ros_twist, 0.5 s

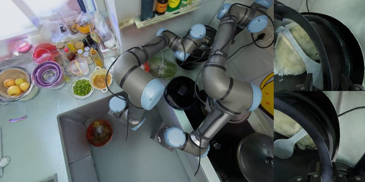R 704 -193 292, -16 14 -98, -23 -97 -10, 16. L 625 -73 264, 46 -18 -87, -88 5 -47, 49. Camera -116 -6 1060, 29 17 -94, 50 -87 0

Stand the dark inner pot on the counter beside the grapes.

right_twist: {linear: {x: 0.000, y: 0.000, z: 0.000}, angular: {x: 0.00, y: 0.00, z: 0.00}}
right_gripper: {position: 0.000}
left_twist: {linear: {x: 0.004, y: -0.002, z: -0.011}, angular: {x: 0.01, y: 0.00, z: 0.00}}
left_gripper: {position: 0.000}
